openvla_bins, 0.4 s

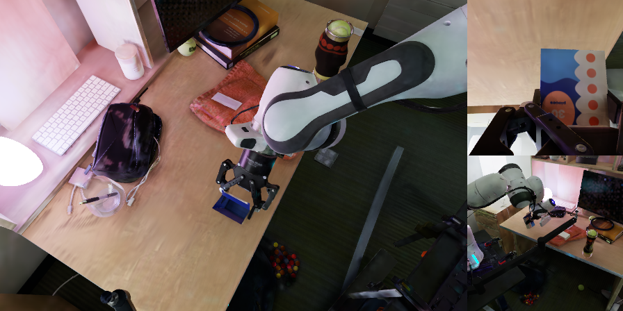R 6 126 731, -34 85 40, 86 45 -24, 73. Camera 804, 1 -45 -89

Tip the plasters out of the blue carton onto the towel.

125 142 140 91 108 137 213
